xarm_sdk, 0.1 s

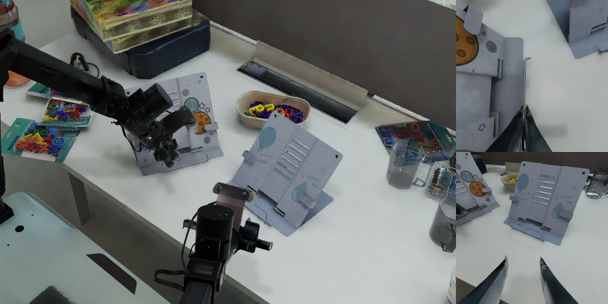R 249 -193 124, 85 30 -43, 33 -94 0, 39. L 362 72 46, 46 -27 -85, -52 -85 -1, 3. Camera -370 -648 1054, 57 44 -70, 62 -79 1
right.set_servo_cartesian([249.3, -192.7, 123.7, -179.6, -64.2, 18.9])
right.set_gripper_position(374)
left.set_servo_cartesian([362.1, 72.4, 45.7, -179.4, -32.1, -31.6])
left.set_gripper_position(25)

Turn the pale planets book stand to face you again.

right.set_servo_cartesian([249.4, -192.8, 124.0, -179.6, -64.3, 18.7])
right.set_gripper_position(387)
left.set_servo_cartesian([347.2, 80.6, 49.6, -179.7, -32.9, -44.0])
left.set_gripper_position(0)
